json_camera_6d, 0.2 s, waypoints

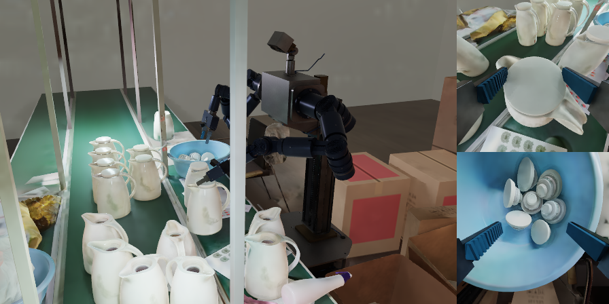R -140 -76 2379, -28 93 23, -34 -32 88, 91. L -95 113 1642, -70 44 56, 50 -26 83, 76. Camera 926, 0 -94 -34
{"right": {"position": [-0.140, -0.076, 2.379], "rotation": [-0.897, -0.166, -0.411, -0.344, -0.324, 0.881], "gripper": 0.091}, "left": {"position": [-0.095, 0.113, 1.642], "rotation": [-0.510, -0.860, 0.032, 0.499, -0.265, 0.825], "gripper": 0.076}}

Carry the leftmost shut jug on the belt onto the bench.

{"right": {"position": [-0.140, -0.076, 2.379], "rotation": [-0.897, -0.165, -0.411, -0.344, -0.324, 0.881], "gripper": 0.091}, "left": {"position": [-0.062, 0.113, 1.643], "rotation": [-0.529, -0.848, 0.036, 0.515, -0.287, 0.808], "gripper": 0.035}}
